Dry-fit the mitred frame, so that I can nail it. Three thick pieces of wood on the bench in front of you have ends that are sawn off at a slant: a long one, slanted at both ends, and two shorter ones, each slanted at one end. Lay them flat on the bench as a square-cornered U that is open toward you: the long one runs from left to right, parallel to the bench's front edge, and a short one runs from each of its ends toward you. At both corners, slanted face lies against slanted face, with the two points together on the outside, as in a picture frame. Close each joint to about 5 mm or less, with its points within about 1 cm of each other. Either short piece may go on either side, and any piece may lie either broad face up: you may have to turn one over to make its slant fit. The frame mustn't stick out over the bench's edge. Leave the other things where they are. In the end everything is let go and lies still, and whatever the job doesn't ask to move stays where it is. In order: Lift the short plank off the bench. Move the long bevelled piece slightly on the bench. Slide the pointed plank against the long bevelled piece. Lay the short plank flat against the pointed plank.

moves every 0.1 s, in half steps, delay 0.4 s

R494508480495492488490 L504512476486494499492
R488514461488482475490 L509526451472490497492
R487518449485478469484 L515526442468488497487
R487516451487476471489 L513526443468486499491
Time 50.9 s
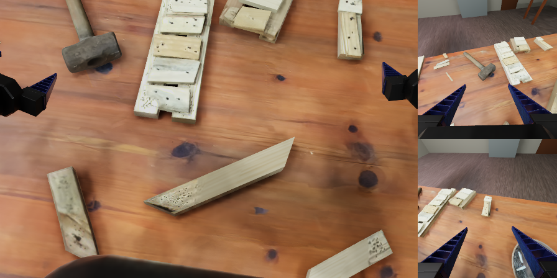C571 R583665341490559581599502511104e583642225 L424664341533556576592499460103e396652232

R485520449485476471485 L515526442468486499487
R485518449485476473490 L515528442468486499491
R485518451485474473494 L513526443470484501495e479484514
R487518449485474473500 L512526441470484503500e471480515
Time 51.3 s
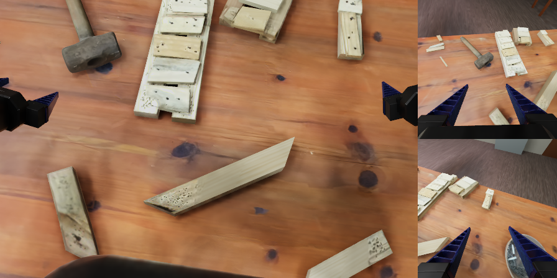C571 R581668332491567574596485525085e587640222 L426670330528572564595489471088e396652233

R485518449486472475500 L512530437468484503500
R485518449484472477500 L514530440468484503500
R487518451484472477500 L515528442470482505500e472474525
R485518451486470477500 L514528440470482505500e442452528
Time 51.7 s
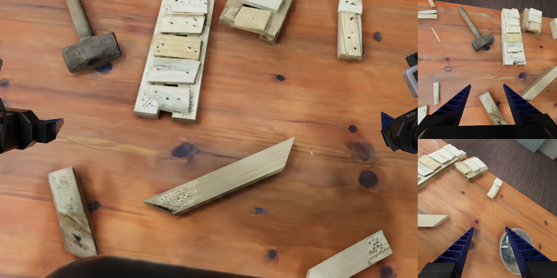C571 R578671322493576565585471544075e591636218 L428676318521585549598484486080e394650237

R485520449486470479500 L510530439471484507500
R485520447484470479500 L510530441471482507500
R487518449484470479500 L510530441471480509500e468452541
R485518449484468481500 L508530441471482511500e474452545
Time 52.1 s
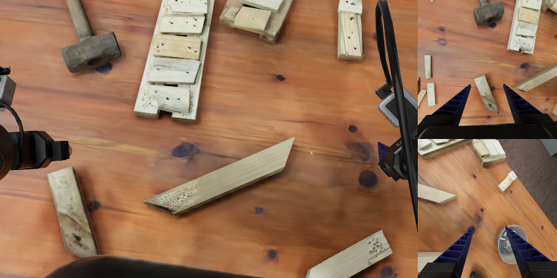C571 R575675312493583555568464564075e594632216 L431682305513594530599485504080e390646241

R485518449484468483500 L511528443473482511500
R487518449484468483500 L511528445473482511500
R487518449484468483500 L505516465485490508500e493472529
R487518449483468486500 L497504490e484466520
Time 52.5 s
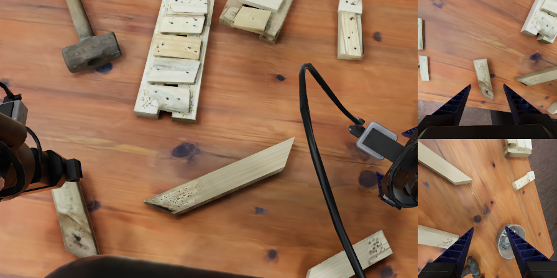C571 R572679302495590544547464580075e597628214 L433688292505599511597493521080e383637248

R485518449483466488500
R487516451485466487500
R487516449483466488500e519462506 Le487470513
R487516449483466490500e519456510 Le484460518
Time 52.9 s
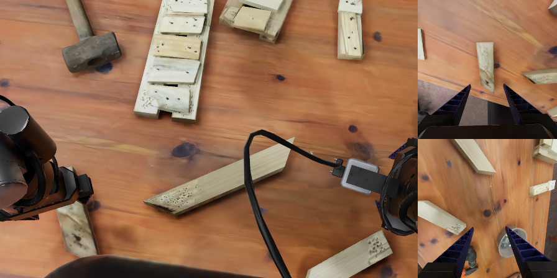C571 R570682291496595532523470593075e600624213 L434691285500600500596501530080e381632254

R487516453485464491500
R485518451483464492500
R491510471489480495500 Le485462515
R492506475492484497500e511464513 Le484452522
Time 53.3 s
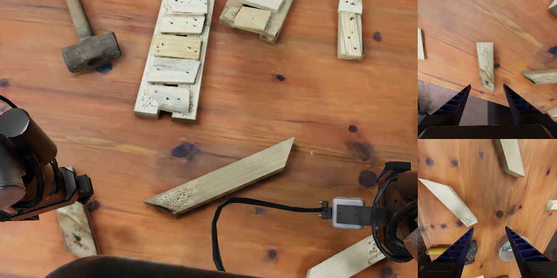C571 R567686281498598520497480598075e602619214 L434691285499600500596501529080e379628256

R491508471492478497500e513458515
R493510471490478497500
R494506482494488499500
R499504488496490498500 Le490460517
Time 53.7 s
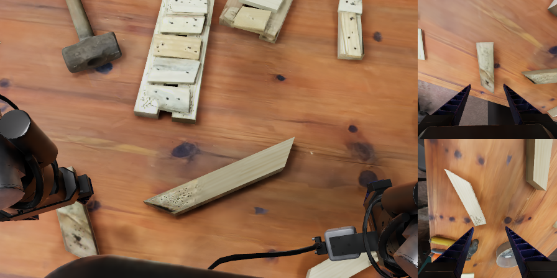C571 R565688274499599510479489597075e603615215 L434691286499600500596501529080e378625257

R496504484496488498500e505476512 Le490458519
R496504484494490499500e506470516
R497502488496490498500
R497504490496492498500
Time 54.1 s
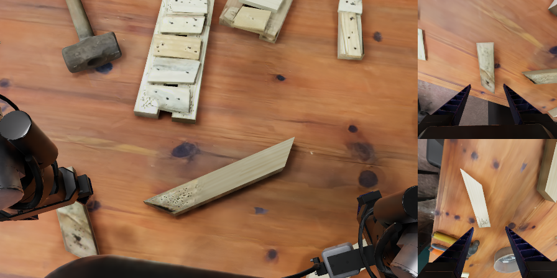C571 R564690270499600506468494595075e605611217 L435691285500600500596500529080e377622258

R497504490496492498500 Le495474511
R497504490496492500500e503482512 Le495474513
R497504490498494500500e503476512
R502500496
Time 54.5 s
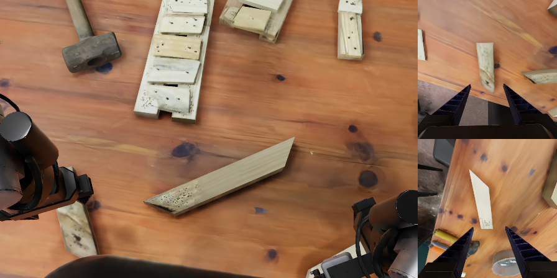C571 R563691267500600502461498592075e606607219 L434691285499600500596501529080e376618260

hold
hold
hold
hold
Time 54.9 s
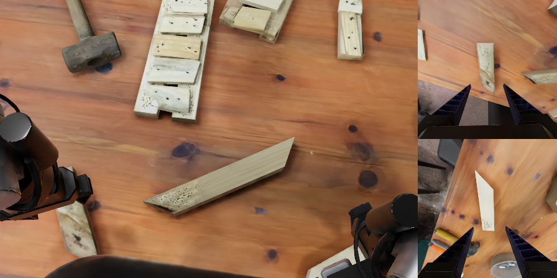C571 R562692265500600500457500590075e606605220 L434691285499600500596501529080e376615261

hold
hold
R508528501500498500500 L500530500500498500500
R516558502500496500500 L500560498500494500500
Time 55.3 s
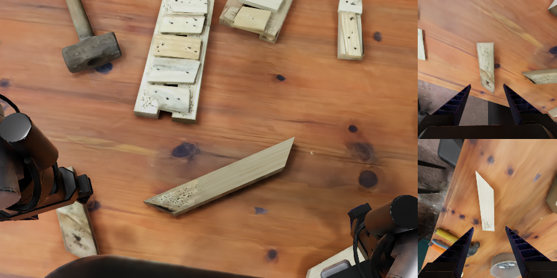C571 R562691265500600500457500590075e606605220 L434691285499600500596501529080e376616261

R516562494496496500500 L499562492498494500500
R510562495e495514509 L499560494
R504568498e493516515 L500566498
R504556498 L497556494
R500540496 L497538494
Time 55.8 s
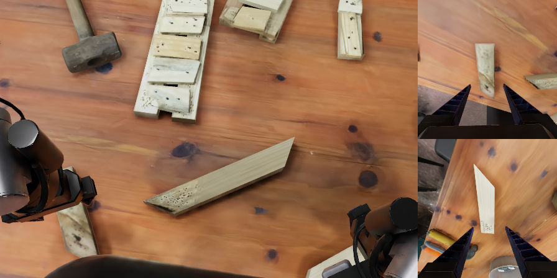C571 R565699265500600500455500589075e605608220 L435700285500600500595500532080e377619260

R500532500 L498530498
R500520496500500500460e499496514 L498520498498500500460
R500508498500500500460e501488514 L498508498498500500460
R502500502500500498460 L500502498500500500460
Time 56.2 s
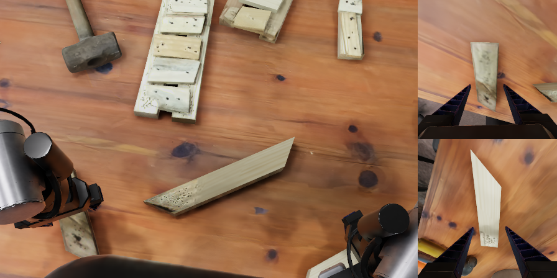C571 R565710266500600500455500589075e604611221 L435710285500600500595500533080e378624258

R500500500500500500460 L502500498500500500460
R500500500500500500460 L500500498500500500460
R500500500500500500460 L500500498500500500460
R500484498 L500486498
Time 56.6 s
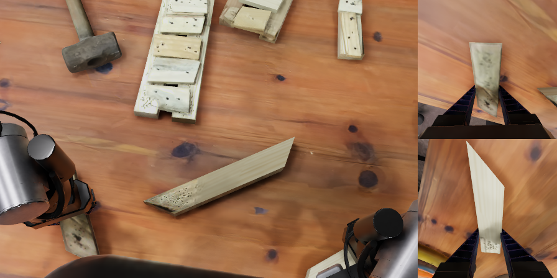C571 R565712265500600500455500589045e604611223 L434712285499600500594501533051e379625258

R500466498 L500470500
R500444504 L500450504
R500434504e511440509 L501440506
R501458506e507456509 L501462506
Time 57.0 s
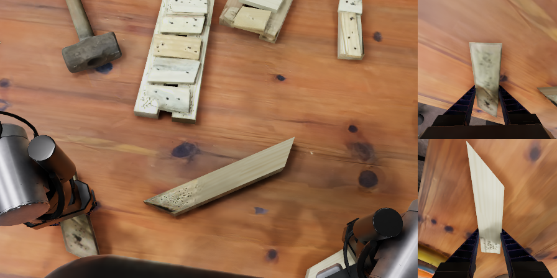C571 R565712265500600500455500589045e604609223 L435711284500600499594501533051e378624258

R500486504 L501486506
hold
Le499508494
Le499508494
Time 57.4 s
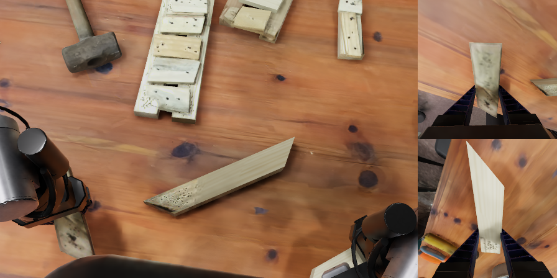C571 R566701265501600500455500589045e606603223 L435703285500600499594501533051e377621259

hold
hold
hold
L500500500500470500490
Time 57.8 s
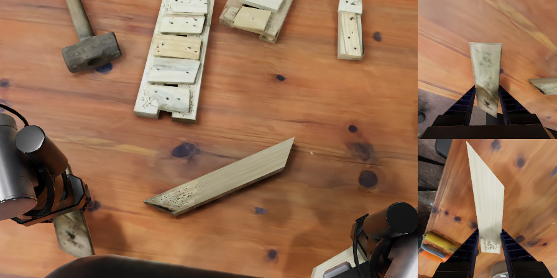C571 R565701265500600500455500589045e606601224 L435702285500600500594500533051e377621259

L500500500500440500490
L500502498500418498490
L500500500500404500490
L500500498500398500490
L502500500500398498490
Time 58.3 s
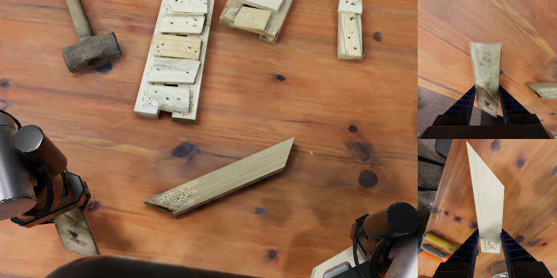C571 R565701265500600500455500589045e606601224 L435702285500600500585501553051e377623257

L500502498498398498490
L498500498500398500490
L500500498500398500490
L502500496500398500490
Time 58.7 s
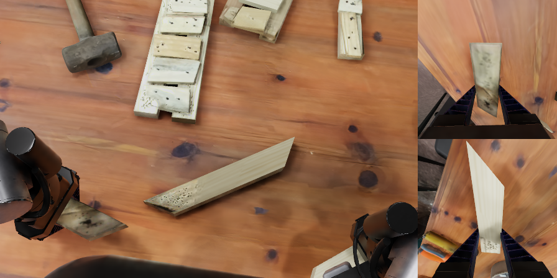C571 R565701265500600500455500589045e606601224 L435702285500600500527500596051e377628252

L500500498500398500490
L500500498500398498490e513520485
L500500498500416498490e506508495
L500500500500434500490
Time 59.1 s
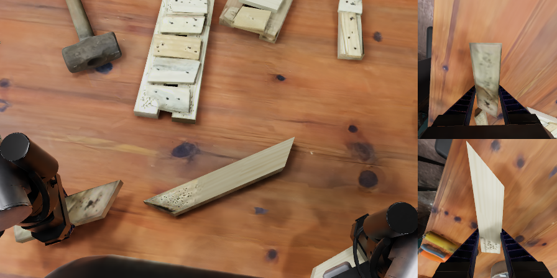C571 R565701265500600500455500589045e606601224 L434702285500600500461500592051e379633247

L492506501498452500490
L481508508500464500490e488488499
L473518511500466500490e482480500
L477524508498472500490
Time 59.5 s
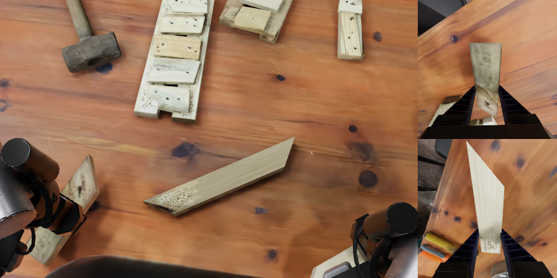C571 R565701265500600500455500589045e606601224 L434702285500600500409500542051e381637244

L484520504498482500490
L492516503500492500490
L498518500
L500518498e496494504
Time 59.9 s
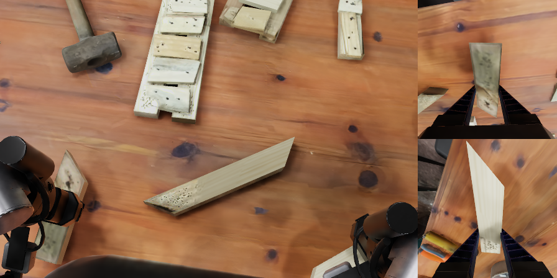C571 R565701265500600500455500589045e606601224 L431704287501600500402501522051e380637243

L500516496e495492507
L498514500
L500510500
L500508500
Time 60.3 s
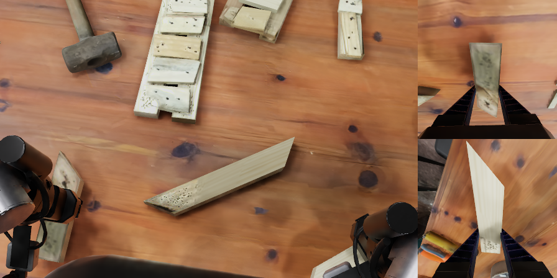C571 R565701265500600500455500589045e606601224 L430708287501600500401501517051e380637242

L502510500
L500512498
L500508498
L500504498
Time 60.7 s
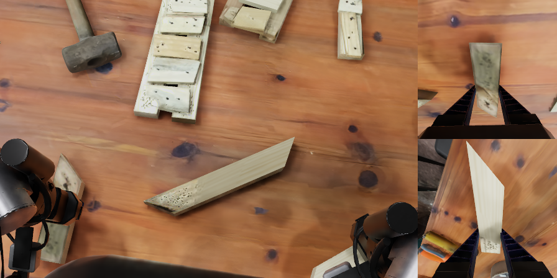C571 R565701265500600500455500589045e606601224 L429710287501600500401501517051e379637242

hold
hold
L500502498500498500523
L500500498500498500523
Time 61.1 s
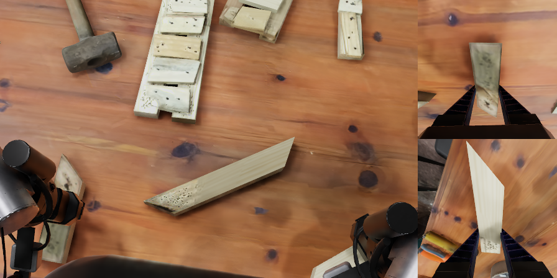C571 R565701265500600500455500589045e606601224 L429711287501600500401501517051e380637242

L500500498500498500520
hold
hold
hold
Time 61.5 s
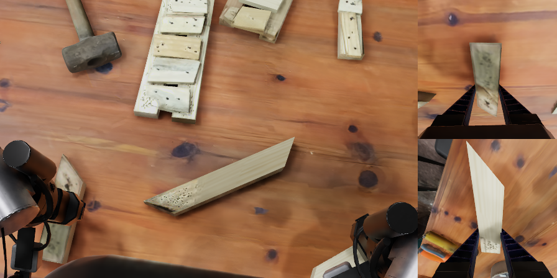C571 R565701265500600500455500589045e606601224 L429712287501600500401500516070e380637242

hold
L500466500
L500430500
L529420511502512500500
L558428517502524500500
L576456517502530498500
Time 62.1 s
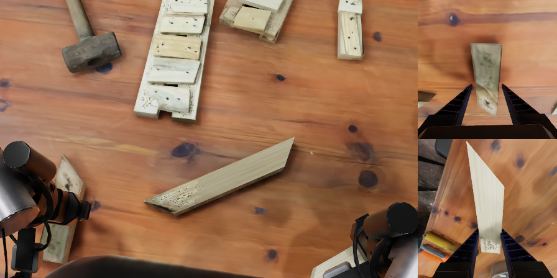C571 R565701265500600500455500589045e606601224 L429710286500600499401501515073e380637244

L576478517502530500500e537490575
L563490512500526500500e531482567
L560492514500526500500
L567496512500528500500
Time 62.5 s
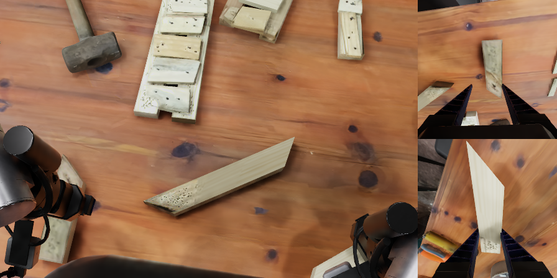C571 R565701265500600500455500589045e606601224 L436697288500600500403500525073e382635251

L561498510500524500500
L561498512500524502500e542478556
L566498514500526502500e546470562
L560496514502524500500
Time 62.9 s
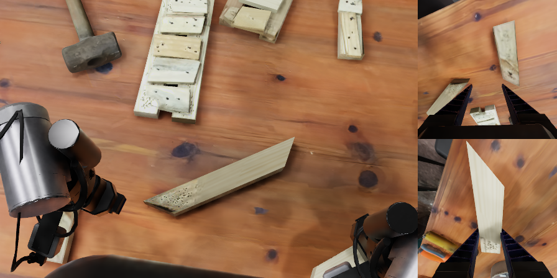C571 R565701265500600500455500589045e606601224 L452694291501600500411501546073e391634264

L561498512500526500500
L567498512500528500500
L561498512500524500500e550468543
L559498512500524502500e548462544
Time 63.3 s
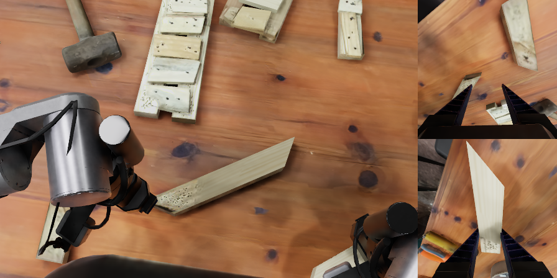C571 R565701265500600500455500589045e606601224 L463694293501600500419500558073e400632273

L562496518502526502500
L561496510500524500500
L557498513500522500500
L557498513500522500500e554470523
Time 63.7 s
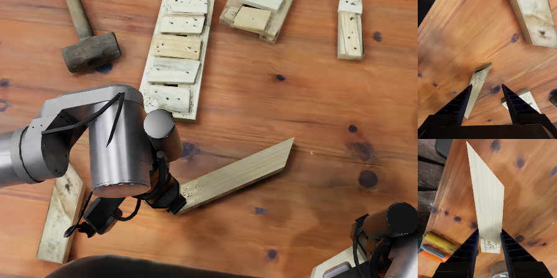C571 R565701265500600500455500589045e606601224 L477693296500600500432501574073e412629281

L551498511500520500500e548466521
L535498511502516502500
L529500507500512502500
L527500505500510500500
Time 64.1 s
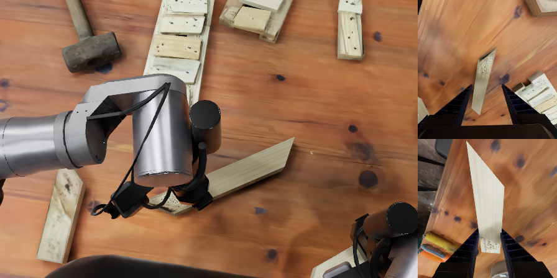C571 R565701265500600500455500589045e606601224 L490693297501600499446502584073e423626285

L523498506500508500500
L518500504500508500500e517480508
L515500505500506500500e513480509
L511500507502506500500
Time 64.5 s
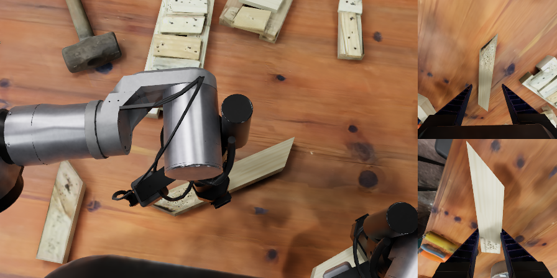C571 R565701265500600500455500589045e606601224 L497693299500600500454501589073e430622288

L512500503
L512498503500506500500
L512498503500506500500
L508500503
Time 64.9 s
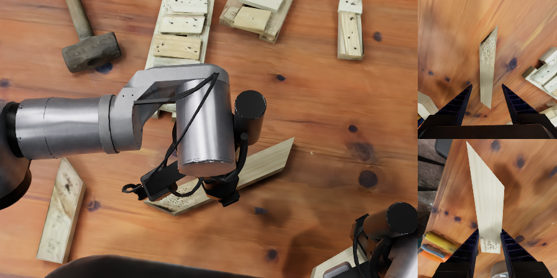C571 R565701265500600500455500589045e606601224 L500693299501600499458501591073e433620289

hold
hold
hold
hold
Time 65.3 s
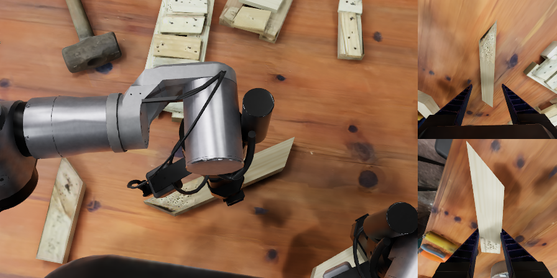C571 R565701265500600500455500589045e606601224 L502692300501600499461501592073e435619289

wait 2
L498530500
L496560500500502500500
L492558497
L494558497
L498568500
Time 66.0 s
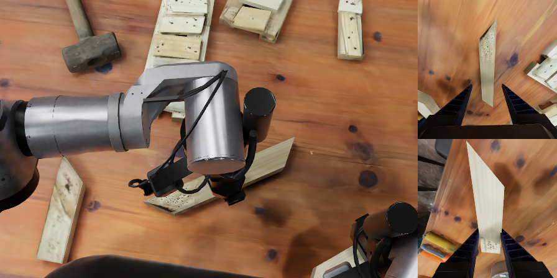C571 R565701265500600500455500589045e606601224 L503694300501600500461500592073e436620288

L496552496
L496530498
L500524500
L498520498500500502460
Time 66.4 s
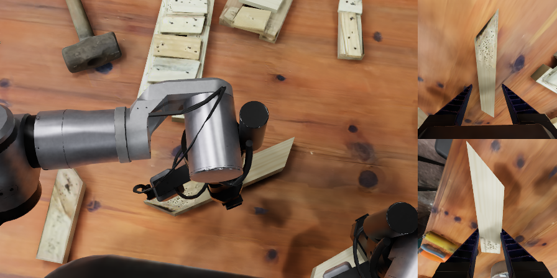C571 R565701265500600500455500589045e606601224 L502707300501600500462501593073e436624286

L498508500500500502460
L498502500500500500460
L498500500500500500460
L498500500500500500460
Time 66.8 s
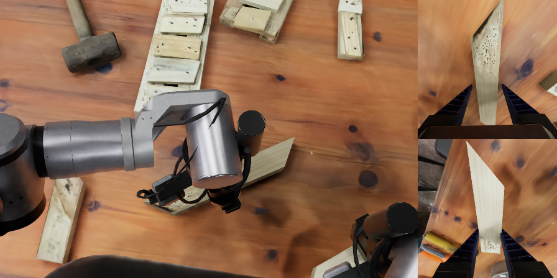C571 R565701265500600500455500589045e606601224 L502712300500600500462501592061e437627284

L498500500500500500460
L498482500
L498462500
L502438504
